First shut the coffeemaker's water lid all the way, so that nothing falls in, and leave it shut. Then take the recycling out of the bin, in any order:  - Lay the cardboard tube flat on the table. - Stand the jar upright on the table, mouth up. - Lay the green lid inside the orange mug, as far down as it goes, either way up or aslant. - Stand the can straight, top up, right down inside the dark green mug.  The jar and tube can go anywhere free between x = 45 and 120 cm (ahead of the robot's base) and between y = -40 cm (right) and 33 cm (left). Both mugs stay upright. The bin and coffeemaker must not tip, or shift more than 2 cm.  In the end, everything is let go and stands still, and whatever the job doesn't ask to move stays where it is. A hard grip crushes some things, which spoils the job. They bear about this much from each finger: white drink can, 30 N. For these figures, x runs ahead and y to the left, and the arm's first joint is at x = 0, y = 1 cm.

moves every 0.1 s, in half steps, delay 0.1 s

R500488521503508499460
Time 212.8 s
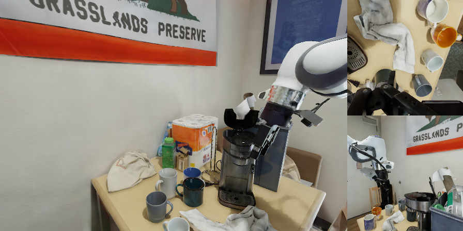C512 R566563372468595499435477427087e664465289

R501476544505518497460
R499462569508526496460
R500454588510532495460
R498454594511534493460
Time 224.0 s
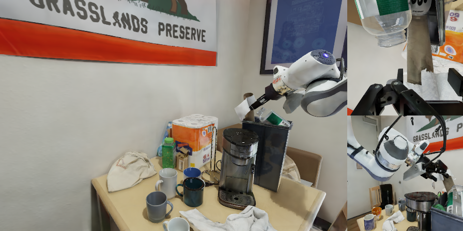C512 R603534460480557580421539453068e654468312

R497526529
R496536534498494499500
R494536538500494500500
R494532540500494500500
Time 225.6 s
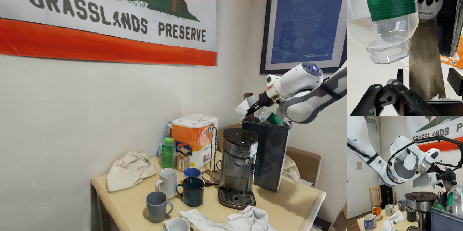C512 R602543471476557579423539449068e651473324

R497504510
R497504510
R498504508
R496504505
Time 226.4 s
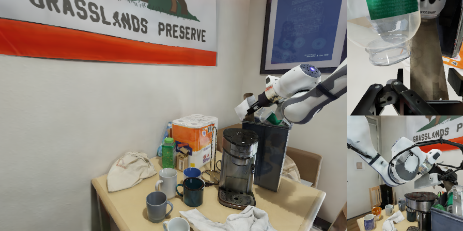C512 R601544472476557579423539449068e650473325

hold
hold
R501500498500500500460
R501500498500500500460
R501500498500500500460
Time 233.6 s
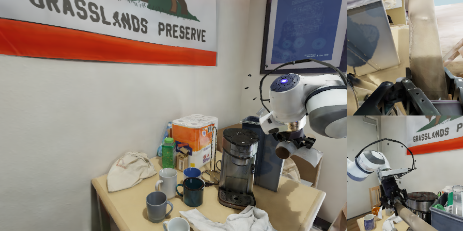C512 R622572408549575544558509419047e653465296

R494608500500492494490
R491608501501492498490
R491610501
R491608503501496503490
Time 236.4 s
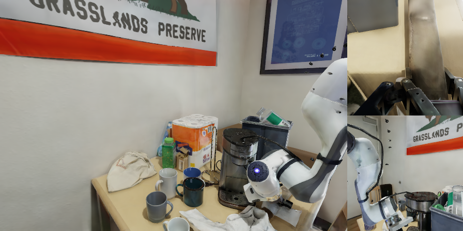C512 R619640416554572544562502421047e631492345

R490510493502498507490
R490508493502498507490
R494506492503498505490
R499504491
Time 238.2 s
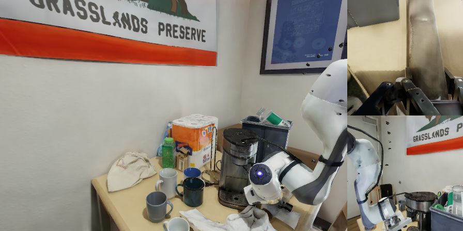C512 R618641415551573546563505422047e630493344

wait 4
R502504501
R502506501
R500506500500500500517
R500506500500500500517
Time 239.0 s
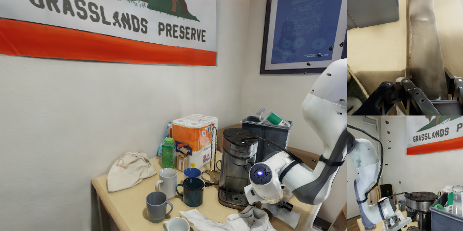C512 R618641415551573546563505422047e630492344

R499506502500500500517
R499506502500500500510
R499506502
R499506502
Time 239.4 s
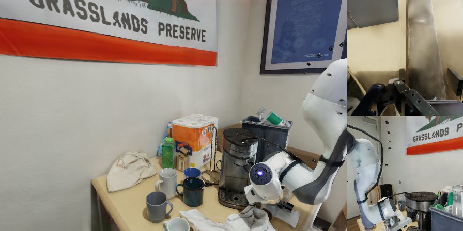C512 R618641415551573546563505422064e630492344

R499506502
R499506502
R499506502
R497506501
R497504501
R498476499505500506500
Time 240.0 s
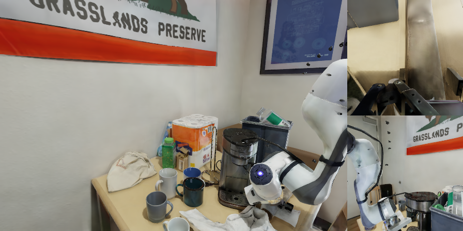C512 R618641414551573546563505422063e630492344

R499448497512502510500
R508404488514508517508
R521366473516512522508
R532338464515520526506
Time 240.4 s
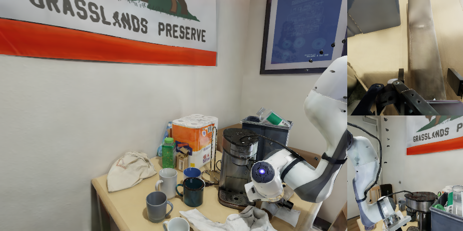C512 R618637415549573548561511422068e632489341

R541326454512526529500
R535368456506520523500
R530370459506522523500
R526368464505526525500
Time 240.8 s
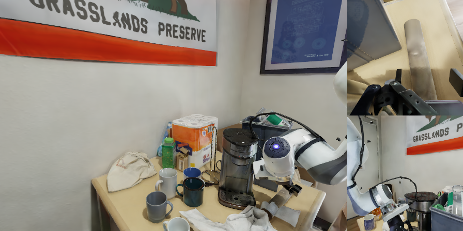C512 R622616414545574549550524417071e641476326

R518354474505532531500
R516338484506534533500
R513334492508534534500
R513336493508534534500
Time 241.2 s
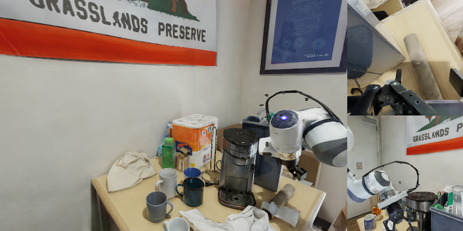C512 R624596414543578546531535411071e649469312

R514346496508536534500
R515354500507536531500
R513362510509536532500
R509368519509536532500
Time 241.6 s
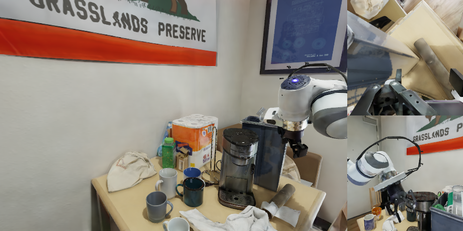C512 R625573416536582544506545411071e656465297

R506378529509536532500
R504386535508536534500
R500398540508536534500
R497408543509538532500
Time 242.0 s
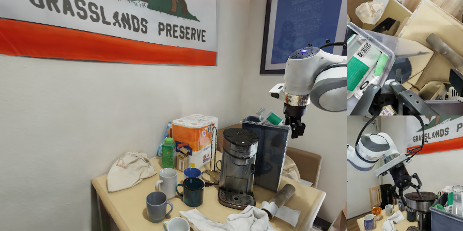C512 R627554422530584545482551416071e659465292

R492416554509538532500
R486420565509538532500
R479436575507534531500
R474450582504530528500
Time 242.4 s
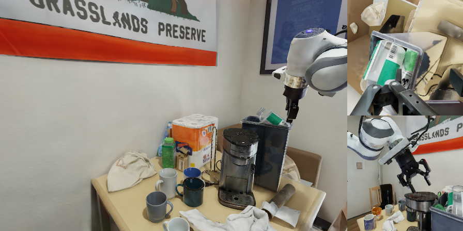C512 R627540431524585548460553426071e659465293

R469468587501526523500
R466478590502524521500
R461486591500522519500
R459492590499518516500
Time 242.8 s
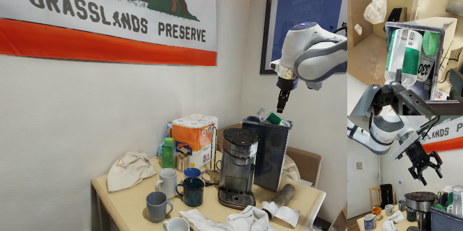C512 R625534443521585549445552435071e656466301

R467496567498512514500
R468498561496510511500
R468500555496510511500
R469498551497508510500
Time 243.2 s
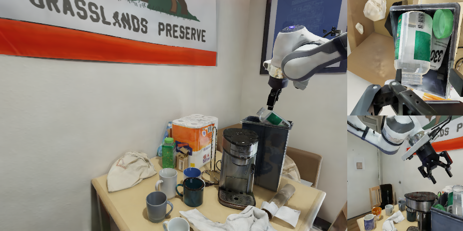C512 R622533454519585550438550439071e653468310

R472500542495508509500
R475502534496506507500
R477502528496506507500
R478500523494504506500
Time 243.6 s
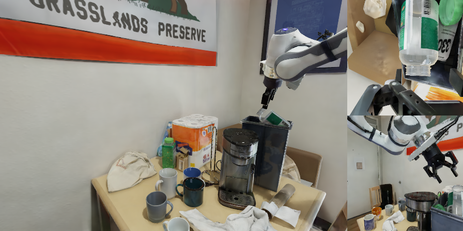C512 R620533460519584551435549442071e650470316

R479500519494504506500
R480500517494504506500
R480502517494504506500
R481502515494504506500
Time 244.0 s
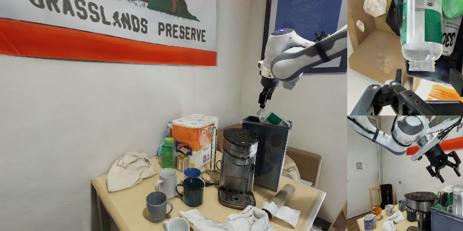C512 R619533464518584551434549443071e649471319

R482502509494504506500
R484502503494502506500
R485502500494502505500
R487502496492502504500
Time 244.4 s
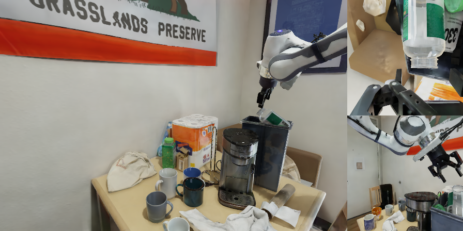C512 R618533466518584551433548444071e649472321

R487502496492502504500
R487502496492500504500
R487502496495500503500
R489502496
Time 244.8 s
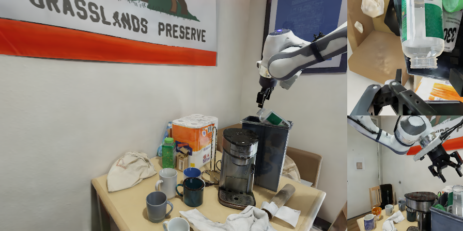C512 R618533466518585549431547444071e648472322

R490500497
R494500498
hold
hold
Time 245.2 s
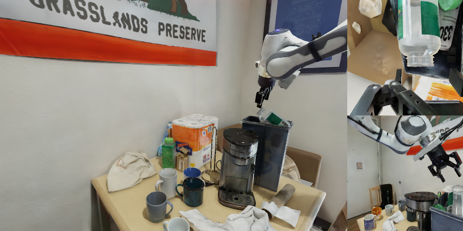C512 R616533466517586548431546444071e648472322

hold
hold
R505518510
R508534521500498500500
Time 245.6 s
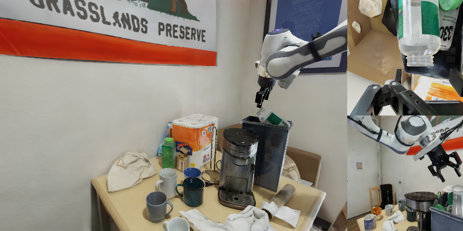C512 R616534466517586548432546443071e648472322

R508532521
R508536528
R506534533502496501500
R506530535
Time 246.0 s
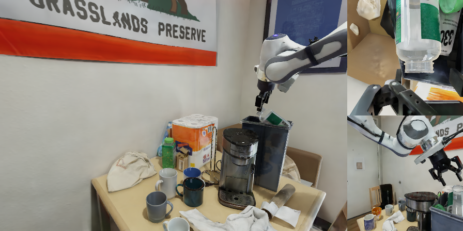C512 R617539467518587546432545442071e647473325

R504528533504496501500
R505522531506498502500
R504518528506498502500
R502514526506498502500
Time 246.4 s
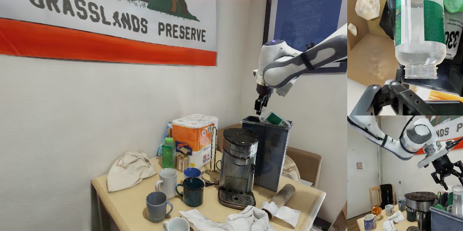C512 R618543469518587545433545441071e646475328

R502510521506498502500
R502510521508498502500
R504510522508498502500
R504510520506498502500
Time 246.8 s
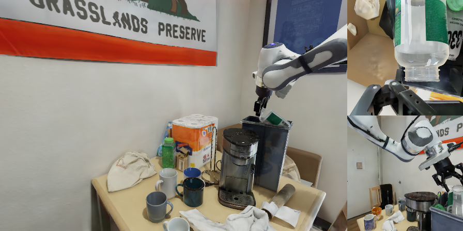C512 R618546471518587546433545441071e646476329

R505506518506498502500
R503502516506498502500
R502498515506498502500
R500498513506498502500
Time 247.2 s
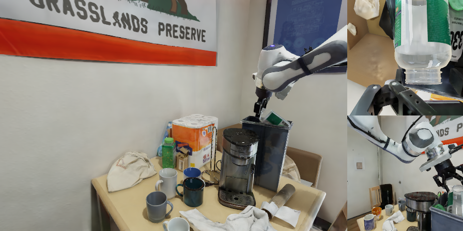C512 R618547472518587546433545441071e646476330

R500498513506498502500
R501500511
R502500507
hold
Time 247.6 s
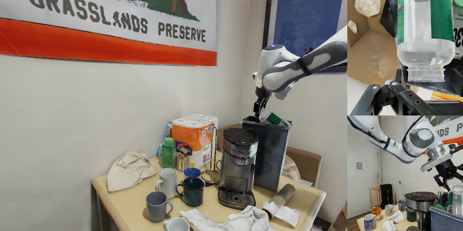C512 R618546473517586547433546441071e646477330

hold
hold
hold
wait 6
R501500496500500500460
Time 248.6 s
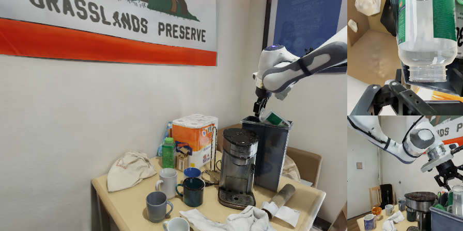C512 R618546474517586548433546441071e646477330

R501500496500500500460
R501500496500500500460
R501500496500500500460
R501500496500500500460
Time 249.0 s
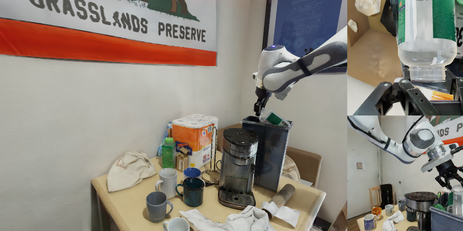C512 R618547474517586548433546441050e646477330

R501500496500500500460
R501500496500500500460
hold
hold
hold
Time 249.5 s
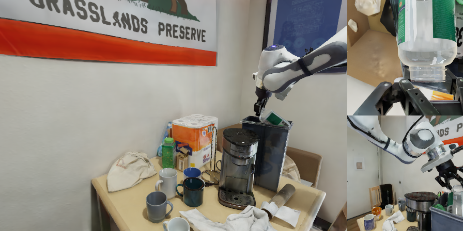C512 R618547474517586548433546441050e646477330

hold
R501476498503500505490
R499450497505502510490
R495414490508502515490
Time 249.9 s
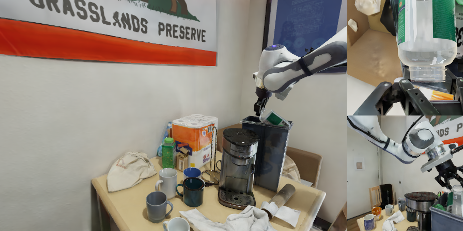C512 R618546473516586549433546442050e646476329

R491386481510500522490
R489364467511500526490
R488354457510498528490
R489370455507498525490
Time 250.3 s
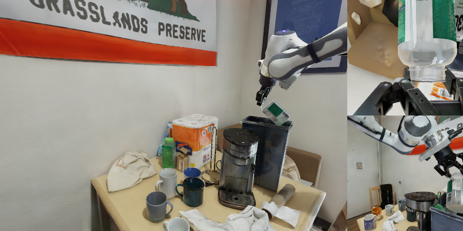C512 R618529472510584554429544445050e649473323

R488392457506498523490
R491440468500500515490
R491476481495500509490
R491500489494500506490
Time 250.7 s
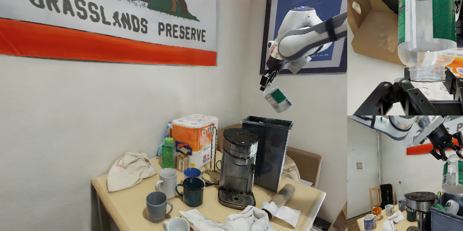C512 R618512467502581559425540447050e652469315

R490508497494498505490
R490506497494498505490
R492502500494498505490
R494500500
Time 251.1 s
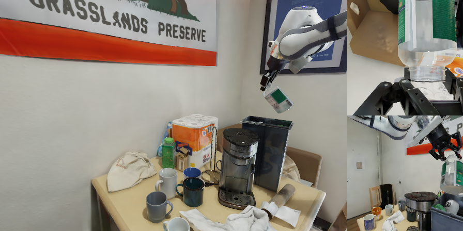C512 R617513466501582558425539447050e652469314

R497498503
R497496503
R498494506
R498496506
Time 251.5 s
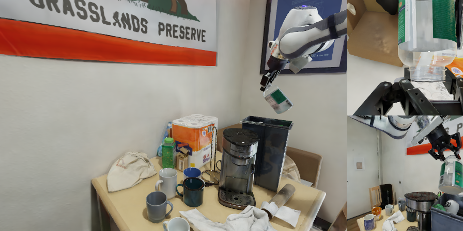C512 R617513465500582557425537446050e652469314

R498498508
R500502506
R498502506
R499502504
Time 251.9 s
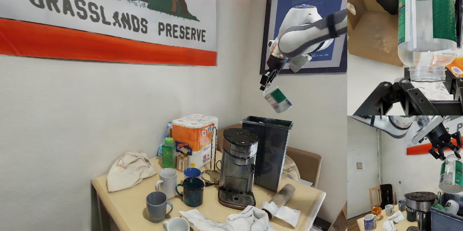C512 R616512465500583556425537445050e652469315

hold
hold
hold
hold
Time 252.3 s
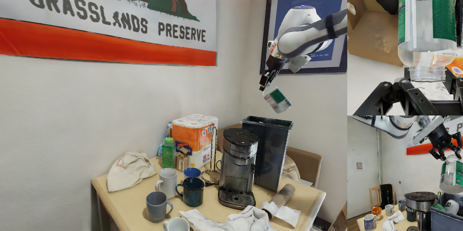C512 R616513466500583556425537445050e652469315

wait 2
R481500481503504503490
R461500465506508506490
R441500446512514510490
R434500431515518511490
R431500424517518512490
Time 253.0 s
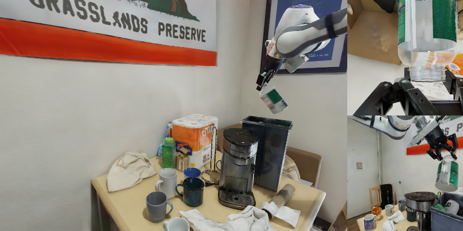C512 R610513463499582557422535448050e652469314

R435502421519518512490
R439502420519518514490
R439504420519520514490
R439504420519518514490
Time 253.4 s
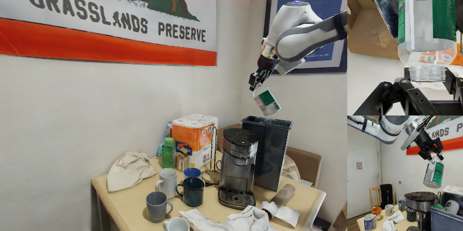C512 R598512454499578562416534456050e652467307

R438504422519518514490
R438504424519518514490
R437504426521518515490
R435502425521516515490
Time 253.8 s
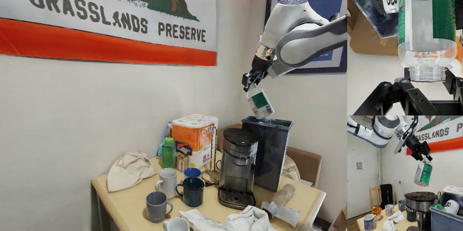C512 R588512444501574567411531466050e652466301

R435504425520516517490
R435502425520516517490
R437502426518516516490
R439504427519516514490
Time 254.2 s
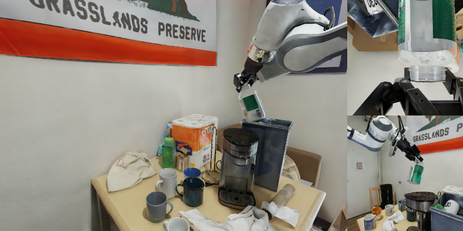C512 R576512435501569572407527475050e652466297

R442504425519518514490
R444506426517518514490
R444508426517518514490
R445516428519518514490
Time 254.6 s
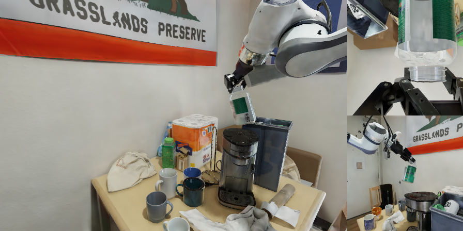C512 R565513425502565576404522484050e651465295

R446524431519520514490
R447538435519518514490
R447548442519518514490
R450564451519516514490
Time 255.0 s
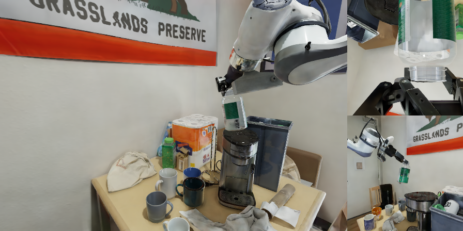C512 R556516415505560580402516494050e649466294

R456574459517516514490
R464584468515514513490
R470590476515512511490
R478594483515510511490
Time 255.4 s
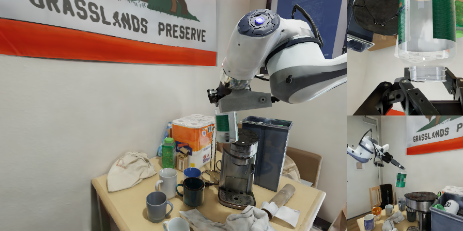C512 R549526409509555583401511503050e645466297

R485598487513508510490
R490598491512508508490
R494598492512506508490
R496598492512504508490
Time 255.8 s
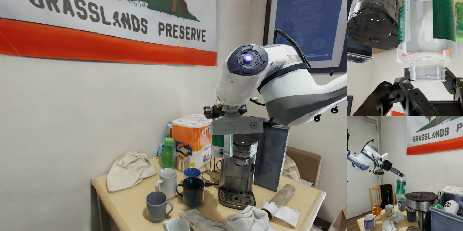C512 R547540408511552585401507509050e641468302

R496598492510504507490
R498598493510504507490
R496598492510502507490
R496598492510500507490
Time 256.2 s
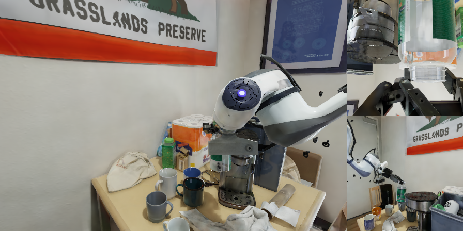C512 R548555409514550586401505513050e637470308

R498600493508500507490
R500600494509500505490
R499600496509500505490
R499600496509498505490
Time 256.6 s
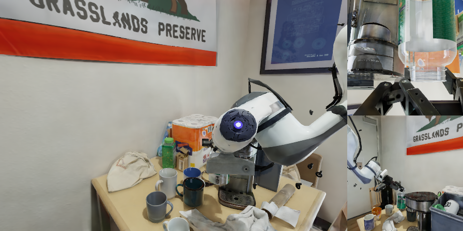C512 R548569409515548586401503516050e632473315

R499600496507498504490
R499600496507496504490
R501600496505496504490
R499600496505496504490
